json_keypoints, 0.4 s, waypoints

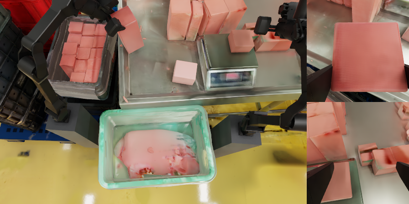R 355 -445 270, 77 -2 -64, -2 -100 0, 86. L 357 178 232, 34 -55 -77, -84 -54 1, 80. Camera -246 -2 916, 35 1 -94, 7 -100 1
{"right": {"points": [262.6, -443.0, 347.1, 355.9, -391.9, 270.2, 353.4, -497.9, 270.0]}, "left": {"points": [316.6, 243.9, 323.9, 315.3, 151.5, 232.6, 399.4, 205.2, 231.6]}}

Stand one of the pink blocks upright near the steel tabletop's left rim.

{"right": {"points": [262.5, -443.0, 347.1, 355.8, -391.9, 270.2, 353.4, -497.9, 270.1]}, "left": {"points": [350.1, 205.7, 325.2, 354.4, 124.1, 232.4, 408.8, 148.7, 232.5]}}
